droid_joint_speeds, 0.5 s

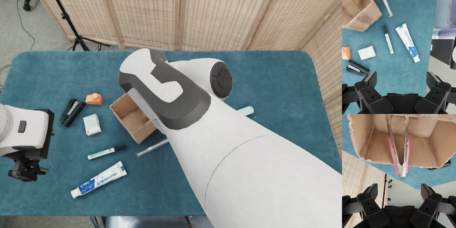R joints 26 6 1 -129 74 164 44, 576 23 255, 44 52 -73, -76 65 1, 76. L joints 1 -40 0 -153 0 113 44, 336 254 318, 0 -1 -100, -100 -4 0, 85. Camera 220 -52 854, 37 0 -93, 0 -100 0

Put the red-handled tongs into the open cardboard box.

[-0.01, 0.00, 0.01, 0.00, -0.04, -0.01, 0.04, 0.10, 0.00, 0.00, 0.00, 0.00, 0.00, 0.00, 0.00, 0.00]
